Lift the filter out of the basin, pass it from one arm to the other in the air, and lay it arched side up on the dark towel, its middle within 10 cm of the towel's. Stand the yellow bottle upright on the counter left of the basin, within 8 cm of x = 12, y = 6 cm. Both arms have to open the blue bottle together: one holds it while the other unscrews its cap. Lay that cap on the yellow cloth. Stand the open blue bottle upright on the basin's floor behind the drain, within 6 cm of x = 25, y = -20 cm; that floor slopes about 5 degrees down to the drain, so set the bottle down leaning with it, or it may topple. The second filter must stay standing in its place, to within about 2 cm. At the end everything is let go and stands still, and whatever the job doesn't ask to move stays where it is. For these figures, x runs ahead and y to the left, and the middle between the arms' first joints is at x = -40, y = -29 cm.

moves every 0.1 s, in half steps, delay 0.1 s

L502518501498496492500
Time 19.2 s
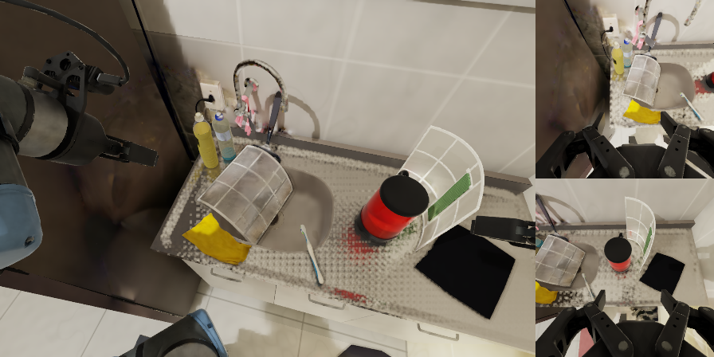C556 R591595287511589544597500475088 L435593324511589545597501475087

L505538505496492486500
L513580511494484471489
L518608514492478461489
L521630517489474451481
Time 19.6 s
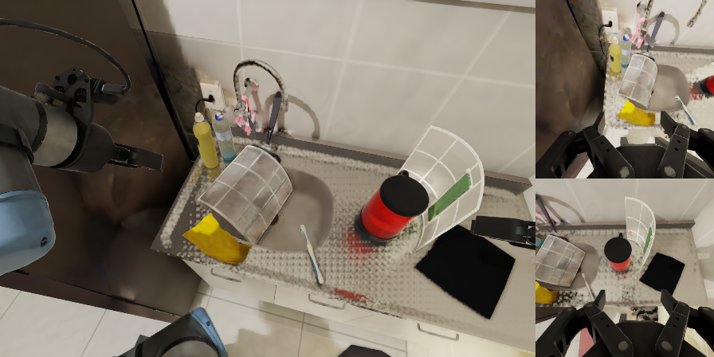C556 R591595287511589544597500475088 L437603326518588544598489481081

L521630517489472451491
L521630517488472449483
L521630517489472451491
L521632517488474449484
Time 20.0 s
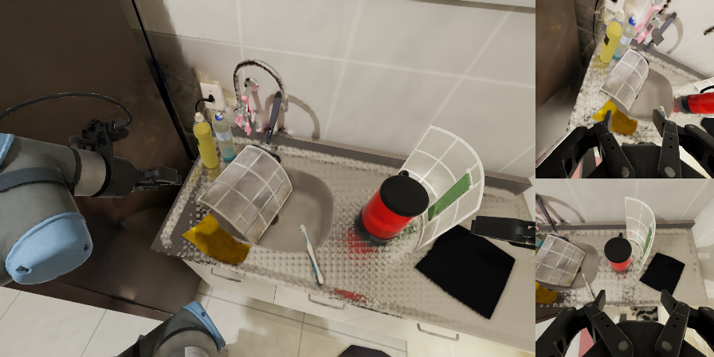C556 R591595287511589544597500475088 L440627328537582543591459500063

L521632517489474451492
L519630518488472449484
L519630518489472451491
L519630518489472451483
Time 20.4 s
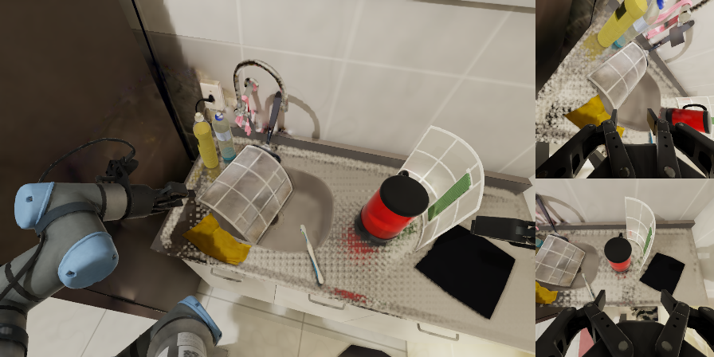C556 R591595287511589544597500475088 L444651332554571545572433518046

L521630517491474451491
L524618519491478457487
L524608519493482465495
L524582520495490481500
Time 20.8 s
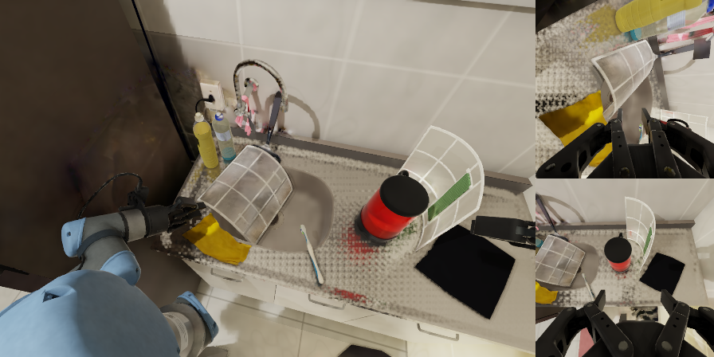C556 R591595287511589544597500475088 L448673335565556551547418532031

L526568520497494490500
L521542515
L517530508
L507512504
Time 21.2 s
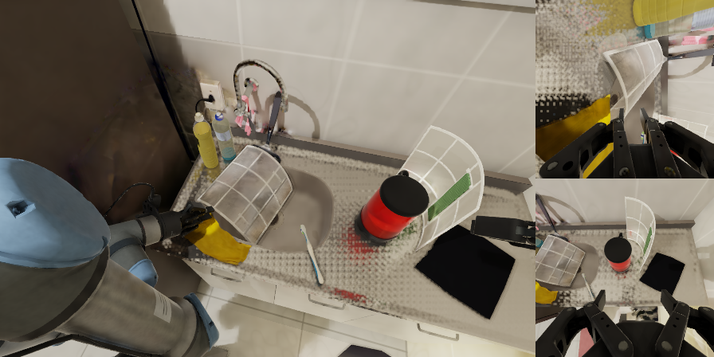C556 R591595287511589544597500475088 L452685338566553552540415535028

L504504501
hold
hold
hold
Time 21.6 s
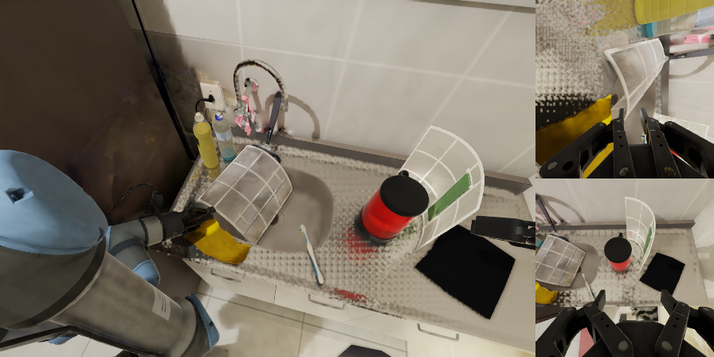C556 R591595287511589544597500475088 L452686338567553552540415535028

hold
L508506506
L516512512
L524520519502502499500
L525520522
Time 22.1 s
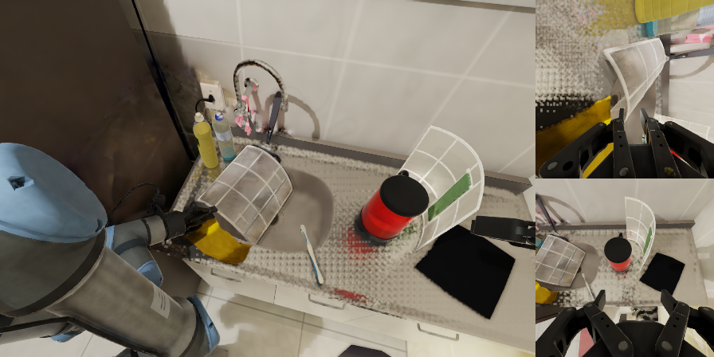C556 R591595287511589544597500475088 L454687340567553552540415535028

L526520520
L526518518
L518514512
L511510510
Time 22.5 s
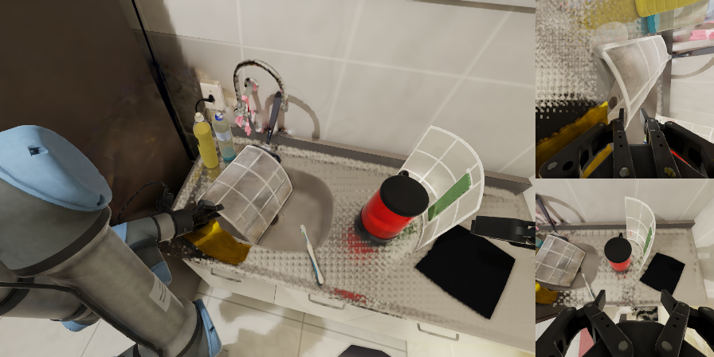C556 R591595287511589544597500475088 L458691343567552552540415534028

L505504505499500502471
L503504503499500502471
L501502502500500500473
L498500501500500500483
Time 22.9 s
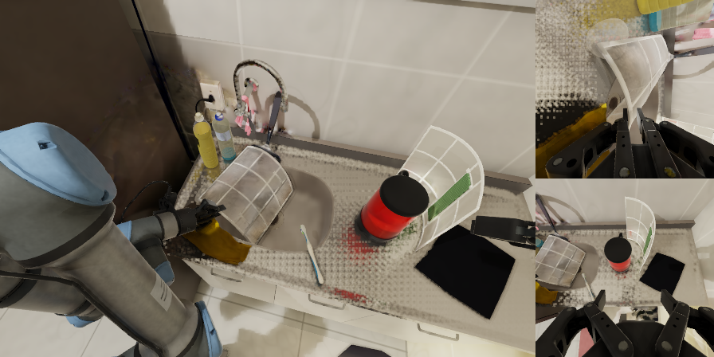C556 R591595287511589544597500475088 L460692344567553552541415534017

L500500500500500500483
L500500500500500500483
hold
hold
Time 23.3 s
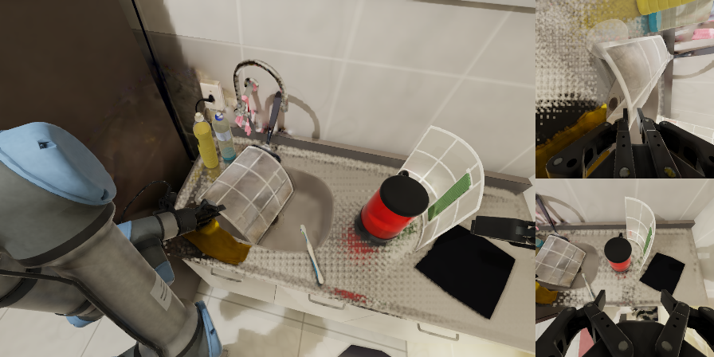C556 R591595287511589544597500475088 L460692344567553552541415534017

hold
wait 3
L499496498503500497490
L501492498509502495490
L502482493518506489490
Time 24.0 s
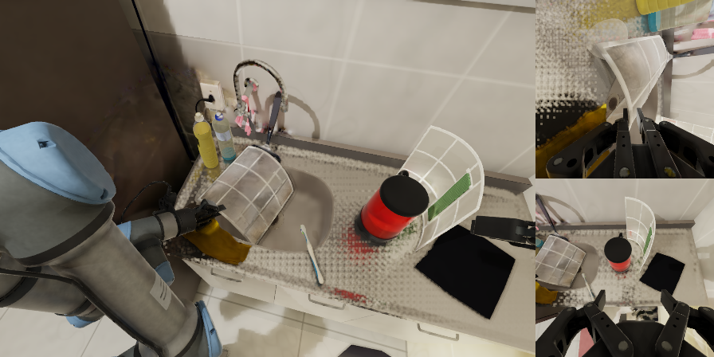C556 R591595287511589544597500475088 L460691344567552553540414533016

L504476491524508483490
L503472489530510480485
L506472490530508480487
L506470490530510482489
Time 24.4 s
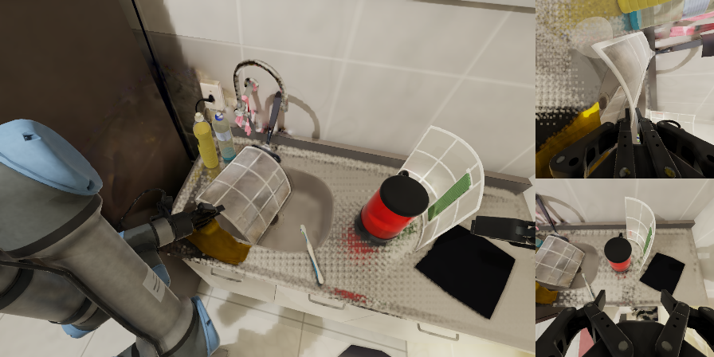C556 R591595287511589544597500475088 L460687343575536556532407517010

L508468490528508480491
R490500503502506506500 L514456496524510489492
R481500505505512509500 L519446501519510495494
R457502509510526520494 L528434505513510503495
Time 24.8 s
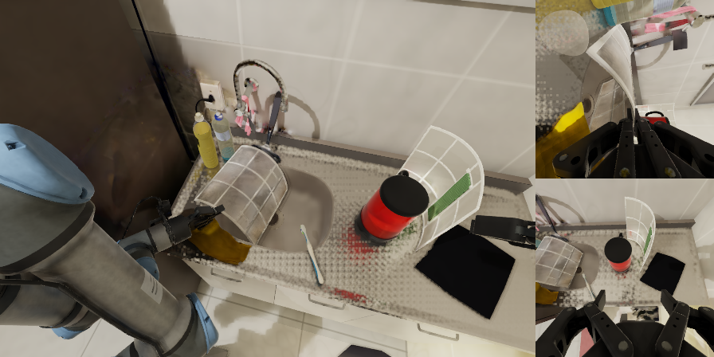C556 R590595287511589545596502473088 L462681341581519556523403501005

R443504513512536528494 L531428506510508506495
R431504514513544534491 L532426504498504507495
R432502516515544533500 L531424498489502505495
R431502514515544533493 L527426491474498505495
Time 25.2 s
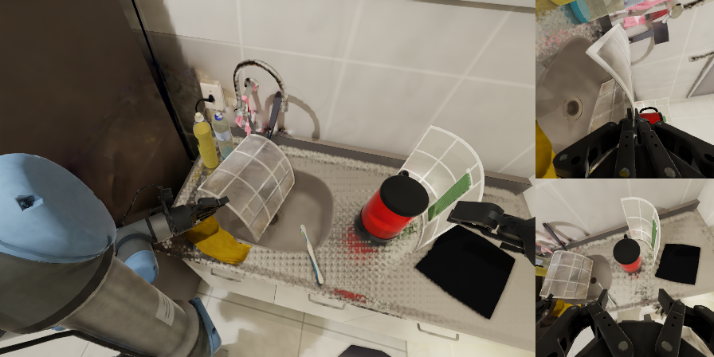C556 R580595289506587549586520453080 L467668342583520553526403497005

R432502516515544533500 L524426487466494505495
R432504516513544534492 L523424486459488503495
R432504516515544533500 L523422484459486503495
R432504516515544533492 L533414475464482497495
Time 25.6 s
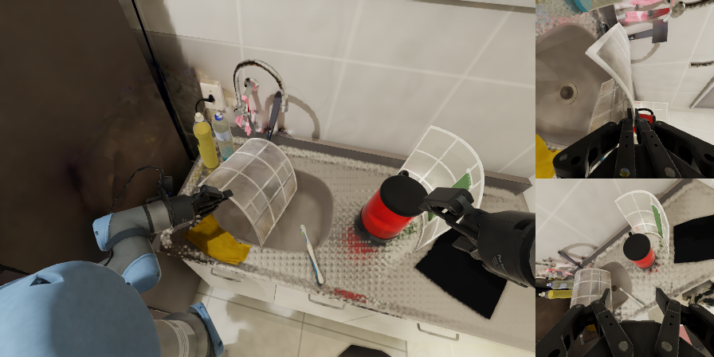C556 R567596292503583556563542435073 L472655339580533551527406519005

R431502514515544533500 L541410468468478496495
R432502516513544534492 L557402458471470491495
R431502514513544534500 L562398452473466491495
R432504516515544533492 L565396449475464490495
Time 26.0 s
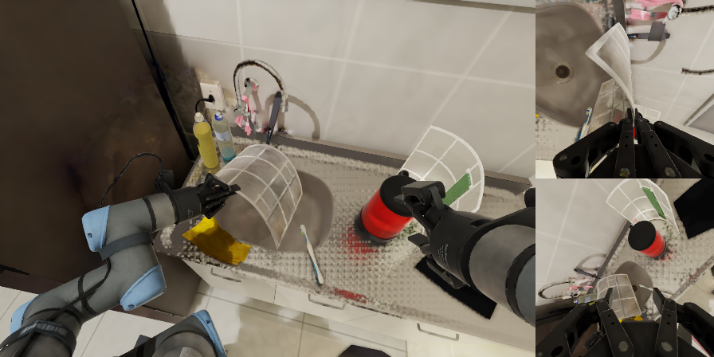C556 R555596295503578562532558426064 L480638333573542555519411542005

R431502514515544533500 L565396449475464490495
R434504516515544533492 L566394451477464490495
R432502516515544533500 L565392449477464490495
R432506516515544533492 L563396450477466490495
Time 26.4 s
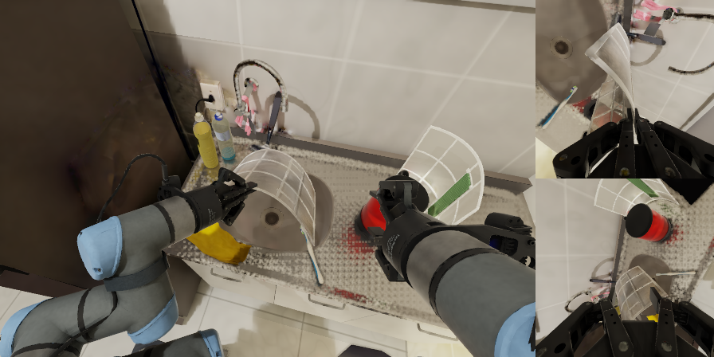C556 R543596298505573569498569428056 L491619324562547563502419559005

R432504516513544534500 L562398452477468490495
R436504515513542532492 L546426465483476492495
R438502515513540532500 L533448475488484495495
R453500511511530524495 L513480488495492497495
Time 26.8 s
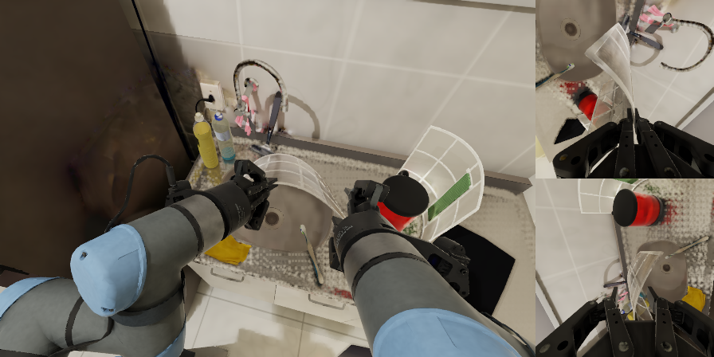C556 R531597301510568573464571439048 L501603317552553567486428568005

R467500507507522517500 L507488494
R486498504503510505500
R492498502
hold
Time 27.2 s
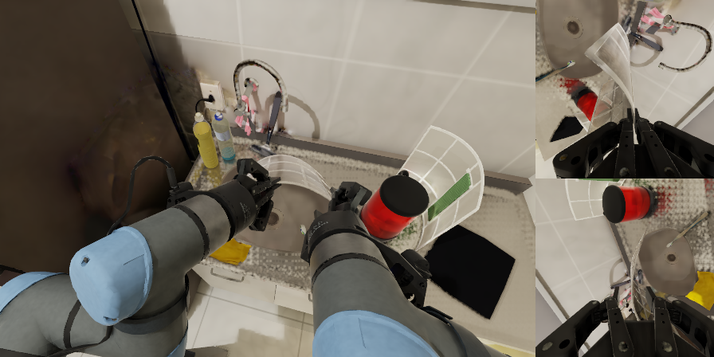C556 R525598302513566574451569447045 L502601316551553568484429568004

hold
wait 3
R499504504
R499508511501498502500
R496520524499496504490
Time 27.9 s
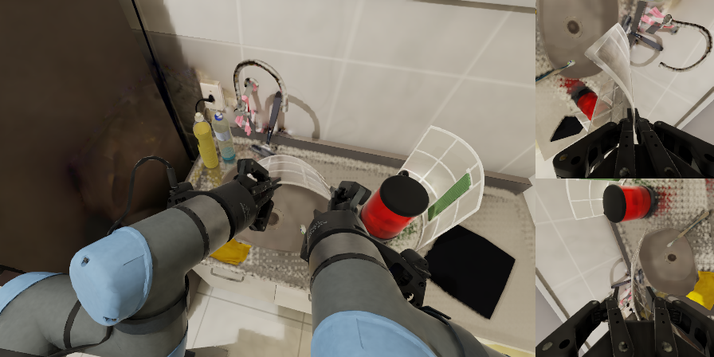C556 R525598303513566574451569448045 L502601316551553568484429568004

R494530531499494504490
R493534535499494504483
R495532535499494502492
R497522526499496502492
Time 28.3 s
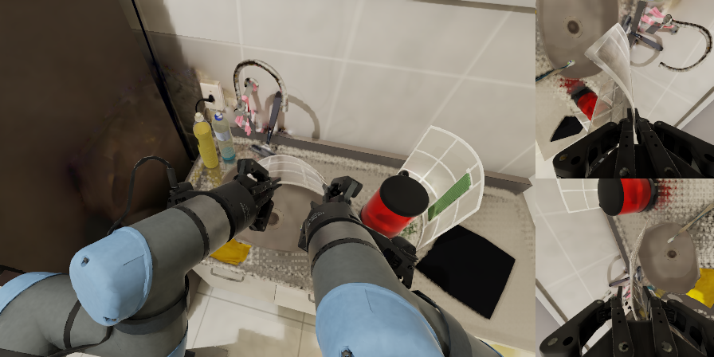C556 R524602308508566575450568446031 L502601316551553568484429568004

R498516517
R500508506498498501473
R501506504498500501473
R500504500500500500475
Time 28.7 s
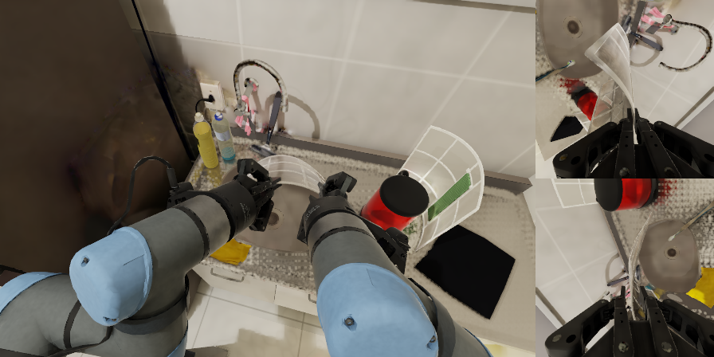C556 R523605311507567574451567444017 L502601316551553568484429568004

R500500500500500500492
hold
hold
hold
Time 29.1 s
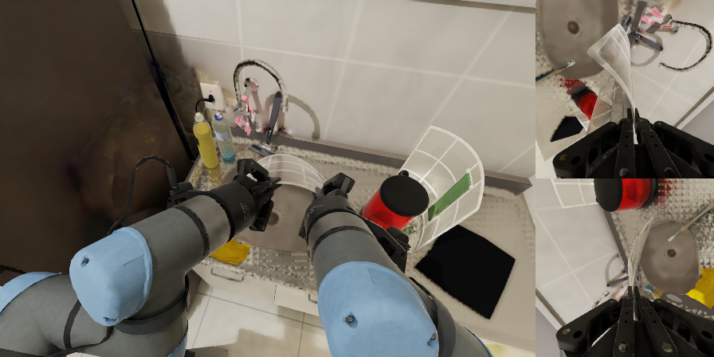C556 R523605311507567574451567444004 L502601316551553568484429568005

hold
L500500500500500500530
L500498500500500500530
L500498500500500500530
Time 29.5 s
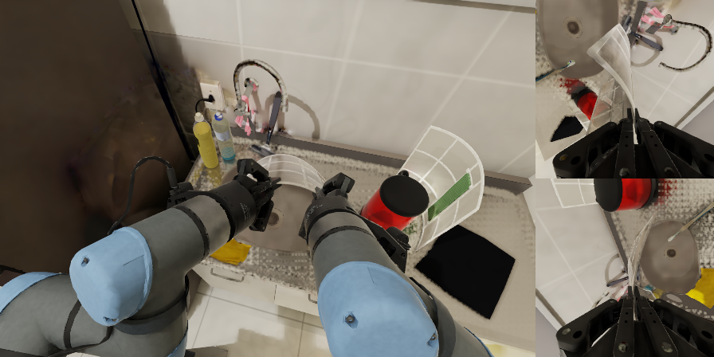C556 R523605311507567574451567444004 L502601316551553568484429568011

L500500500500500500518
L488488487500500500505
L476476473
L449462466503502505500
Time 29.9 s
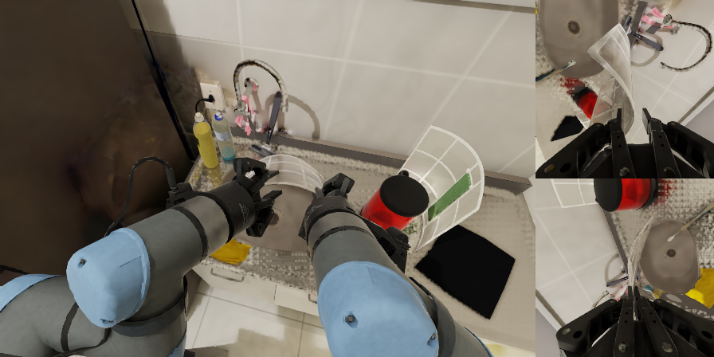C556 R523605311507567574451567444004 L501600314551553567484429568035

L432460471505506511500
R526490497 L409478516516512527500
R554482492 L398502561523518539500
R588456503505492503497 L400532591526520551500
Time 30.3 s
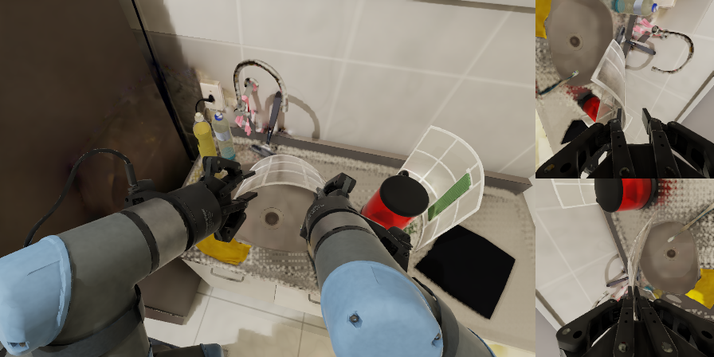C556 R526604311507567574451567444004 L488595313549555568495424565035

R602440516509484504497 L408542591524520551500
R613428528518480504497 L426562588525520553506
R613428528521480503497 L435576588525520553506
R620432515529486500497 L444588585523520556510
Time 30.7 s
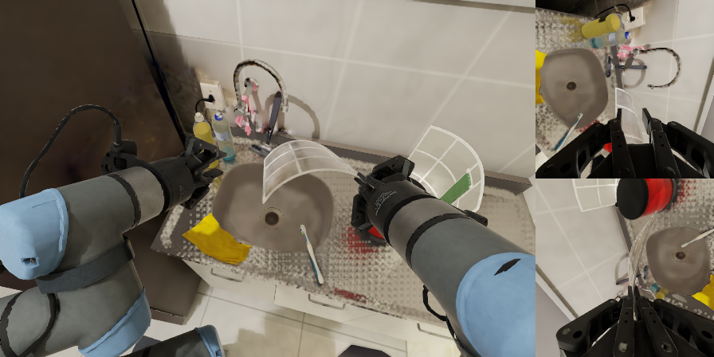C556 R544593314498562579454570444004 L472603329539557572529418550038

R628438505533490499497 L448588584521520556500
R631444494537496498497 L448590584521520556508
R633444493536496496497 L450590584523520556505
R632450489534498497497 L448592584523520556508
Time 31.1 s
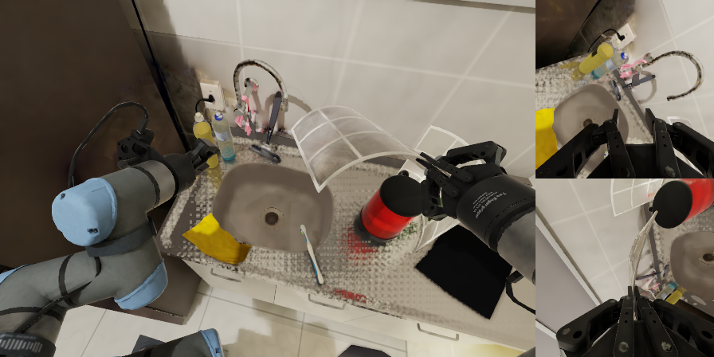C556 R567581315493543590458580458004 L463619345528558576562429532047

R632454489532498497497 L450590584523520556505
R628476474529504499497 L449590586521520556509
R623496463524508498497 L450590584523520556505
R617522442520514499497 L450590584523520556509
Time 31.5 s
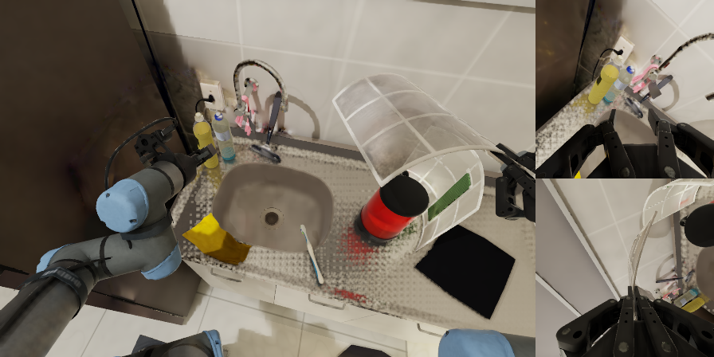C556 R590574312494525597459588475004 L453634361517554582587452513056

R615540434517516502497 L450588584523520556500
R612552424515518502497 L450586584521520554508
R612552424514518505497 L451582579520518553500
R612552422513520503497 L462562560516514537505
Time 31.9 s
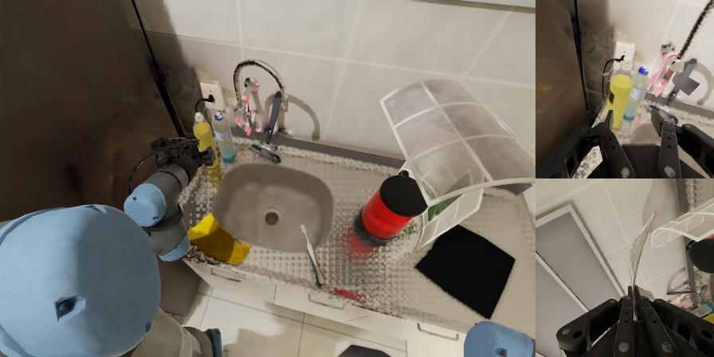C556 R612580300504513599457590490004 L444650376511547588599485496065

R612552424513520503497 L474544540511510526500
R612552424513520503497 L488518518505504511500
R612552424516518504497 L496508507502502506500
R612552422516520504497
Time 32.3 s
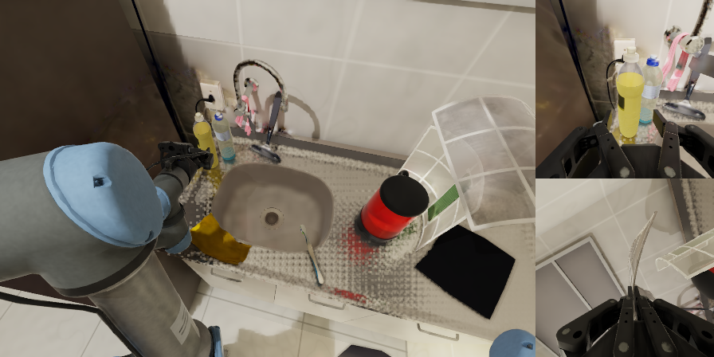C556 R632589286516505599455589503004 L440657383509542590599500490068

R612550424515520502497
R610550425513520503497
R609552427513518503497
R585568440511518501497
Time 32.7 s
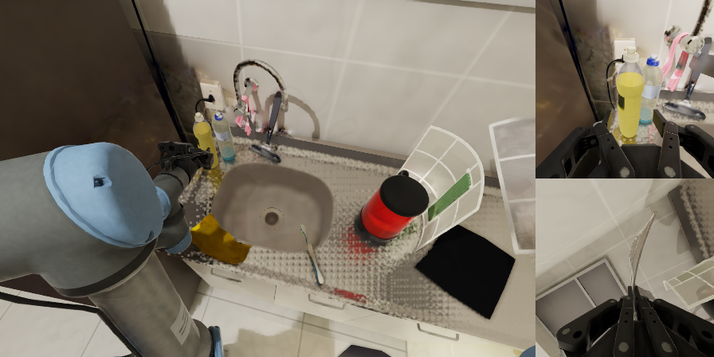C556 R652598272528496596455588517004 L440657383509542590599500490068

R564582452506516500497
R524610475499516498497
R503626487495514495497
R482640501490514494497
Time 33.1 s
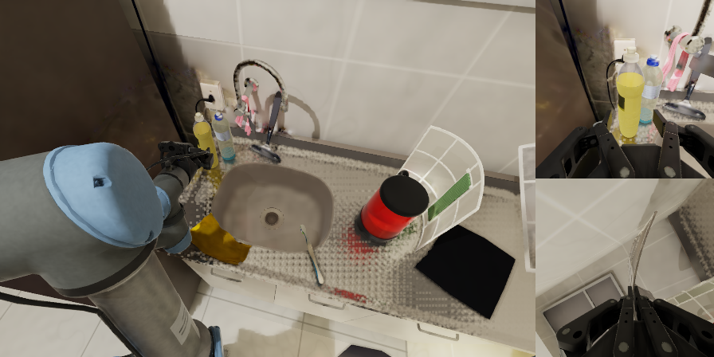C556 R663614264538493592458587524004 L440657383509542590599500490068

R480640501490512494497
R476642504490512494497
R476644502490512492497
R474642505490512494497
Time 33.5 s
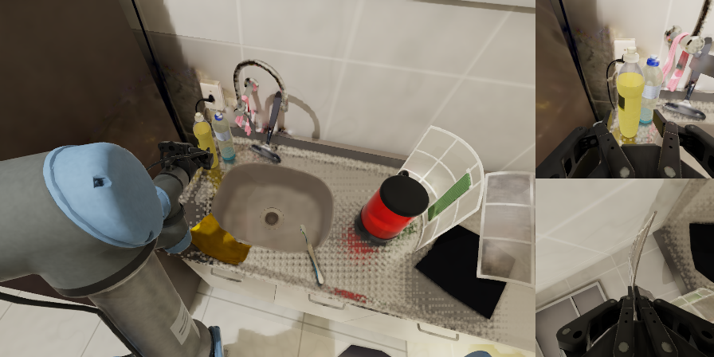C556 R659640265545496589464590522004 L440657383509542590599500490068

R474642503490512494497
R478624504493510496497
R482610501493508496497
R490580501495506497497
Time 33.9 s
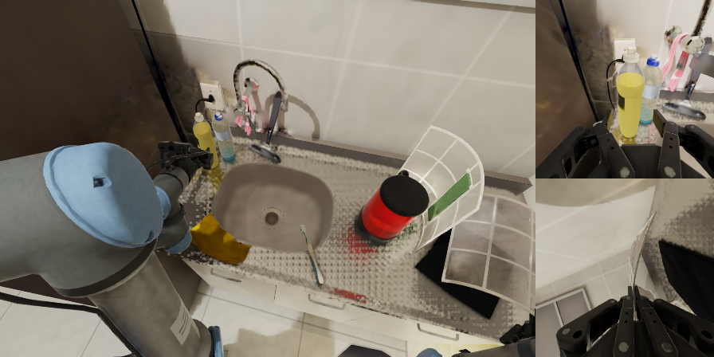C556 R655664265551499586468593519004 L440657383509542590599500490068

R491566498
R495546497
R495542497
R498528499
